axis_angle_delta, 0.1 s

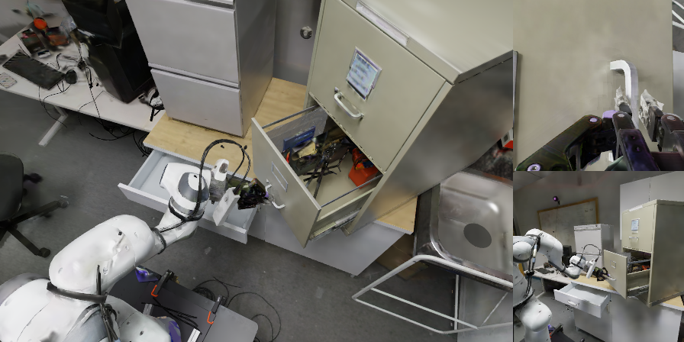R 511 -185 224, 39 -80 -47, -42 30 -86, 12. Camera 88 -346 1102, 49 23 -84, 42 -91 -1

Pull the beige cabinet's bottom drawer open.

position: -4.6 3.6 -0.7; rotation: 0.83 0.55 0.05 2.5; gripper: 0.0
